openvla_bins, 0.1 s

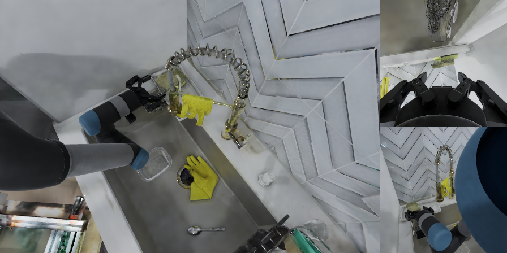R -130 -159 804, 68 -54 50, -67 -73 14, 85. Camera 727, 0 -45 -89

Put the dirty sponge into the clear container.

129 127 128 127 127 128 254
